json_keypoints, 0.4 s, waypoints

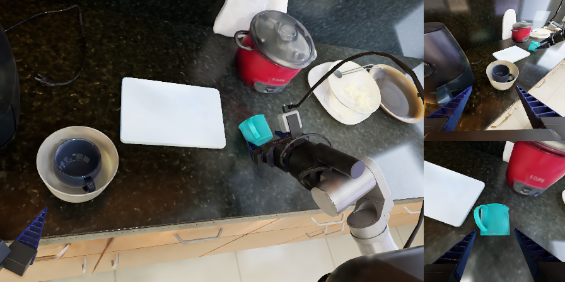R 482 -276 51, 75 9 -66, 25 -95 16, 88. L 329 269 159, 78 -51 -37, -55 -83 -2, 103. Camera 150 193 701, 41 -40 -82, -18 -91 36
{"right": {"points": [392.9, -286.1, 130.0, 468.7, -224.4, 42.0, 496.0, -327.2, 59.5]}, "left": {"points": [235.3, 329.9, 203.3, 294.7, 217.8, 157.5, 362.9, 320.5, 160.5]}}

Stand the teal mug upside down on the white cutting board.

{"right": {"points": [409.3, -283.5, 114.6, 485.5, -223.1, 26.8, 511.8, -323.5, 43.5]}}
